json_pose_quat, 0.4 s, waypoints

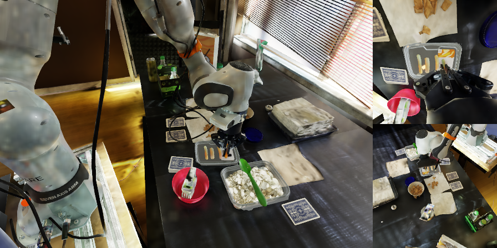R 520 -87 22, -3 -2 -100, 85 -53 -2, 9. Camera 143 -413 572, 40 65 -65, 84 -54 -2
{"arm": {"position": [0.520, -0.087, 0.022], "rotation": [0.001, -0.874, -0.485, 0.018], "gripper": 0.009}}

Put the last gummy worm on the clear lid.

{"arm": {"position": [0.528, -0.086, 0.022], "rotation": [0.002, -0.872, -0.489, 0.002]}}
